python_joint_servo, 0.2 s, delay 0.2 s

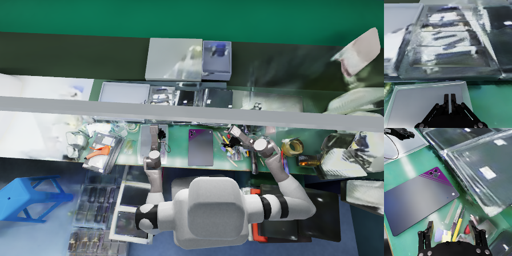R joints -11 49 -4 -124 18 47 39, 370 -163 114, 43 55 -72, 79 -61 0, 70. L joints 13 5 0 -110 -1 40 -5, 484 243 47, 84 -7 -54, -9 -100 0, 4. Camera 59 50 1258, 33 -1 -95, -8 -100 -2
right.servo_j([-0.196, 0.856, -0.069, -2.170, 0.314, 0.827, 0.673])
right.gripper.move(0.070)
left.servo_j([0.220, 0.092, 0.004, -1.913, -0.023, 0.695, -0.085])
left.gripper.move(0.004)

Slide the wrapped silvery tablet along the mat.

left.servo_j([0.169, 0.135, 0.040, -1.821, -0.087, 0.615, -0.039])
